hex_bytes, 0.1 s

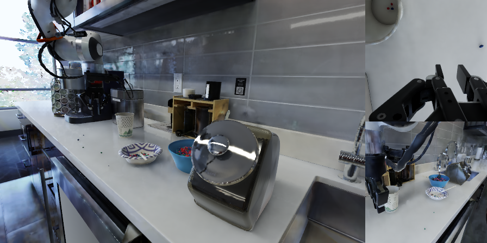R -401 161 862, 0 100 -1, -74 0 -67, 26. Camera 280, 1 22 98, 100 -3 0

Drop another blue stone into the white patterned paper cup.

7A9867865800800800B38
